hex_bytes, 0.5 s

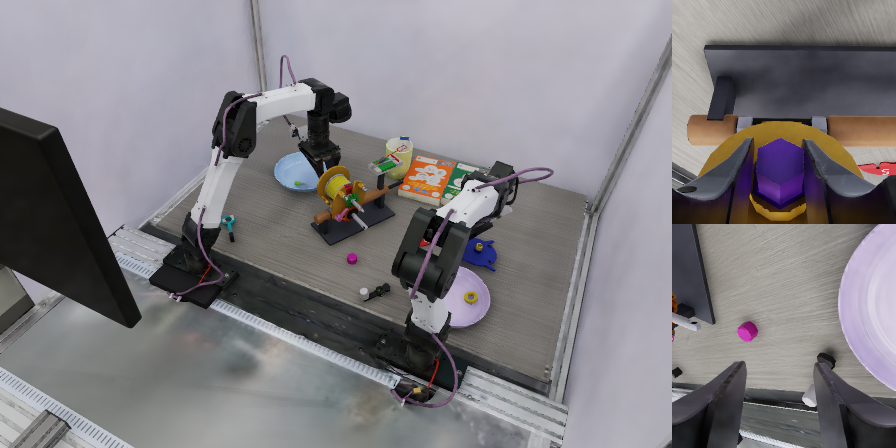R 255 836 859, -14 82 55, 47 55 -70, 39. L -28 874 1117, 0 100 0, 83 0 55, 24. Camera 1006, 0 69 73, 100 0 0

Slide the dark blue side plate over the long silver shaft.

9C886D8F46316FDAFF8BE800800800800800800FFF
